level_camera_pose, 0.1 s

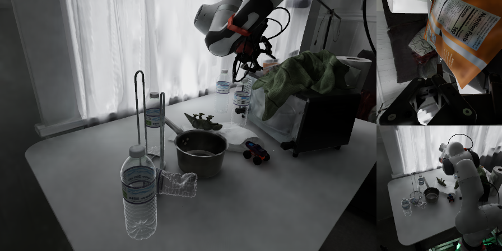R 324 173 947, 85 48 21, -46 88 -12, 52. Camera 412, 2 43 90, 100 -4 0
R581543487585548521454588488052

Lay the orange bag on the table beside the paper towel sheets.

R583544486584550522452587487052
